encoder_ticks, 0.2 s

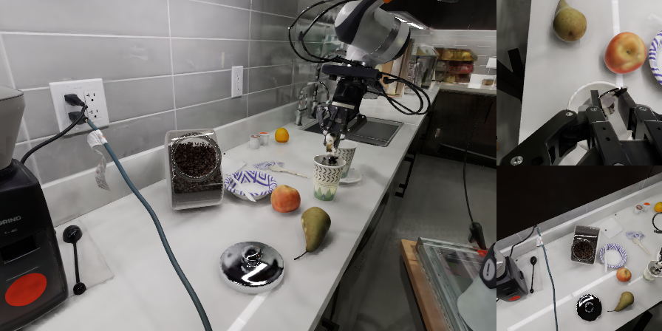R joints -29 -1 -25 -129 29 105 40, 339 -279 168, 19 54 -82, 95 -30 2, 24. Camera 363 493 413, 23 -89 -40, -96 -27 3
1718,2039,1758,580,2374,3243,2506,24

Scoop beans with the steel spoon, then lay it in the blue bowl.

1667,2195,1734,699,2463,3098,2406,0
